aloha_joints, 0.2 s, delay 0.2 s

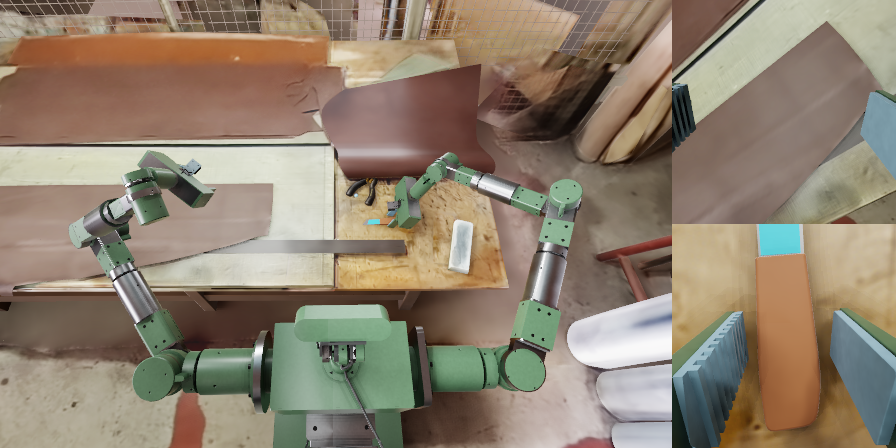R joints 11 67 -25 -76 120 60 -47, 527 -193 -3, 0 32 -95, 100 0 0, 41. L joints -18 56 -42 -110 -88 123 -31, 458 365 332, 56 -3 -83, -53 -78 -33, 86. Camera -118 14 1136, 48 -1 -88, -1 -100 0
[-0.309, 0.975, -0.737, -1.913, -1.530, 2.149, -0.542, 1.00, 0.195, 1.166, -0.432, -1.328, 2.086, 1.045, -0.823, 0.47]

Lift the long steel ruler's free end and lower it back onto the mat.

[-0.309, 0.975, -0.737, -1.913, -1.530, 2.149, -0.542, 1.00, 0.221, 1.163, -0.425, -1.331, 2.100, 1.070, -0.821, 0.46]
